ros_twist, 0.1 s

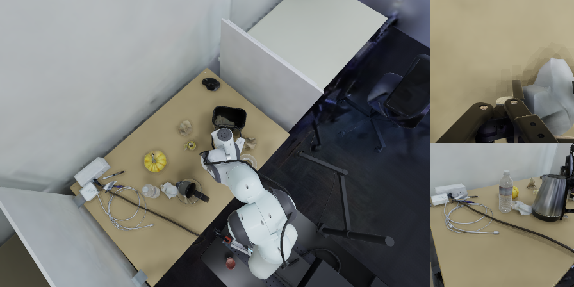R 472 -226 31, 0 0 -100, -37 93 1, 45. Camera 273 49 1300, 21 -22 -95, -75 -66 -1

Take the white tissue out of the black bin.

twist: {linear: {x: -0.014, y: 0.002, z: 0.004}, angular: {x: 0.00, y: 0.00, z: 0.00}}
gripper: {position: 0.068}
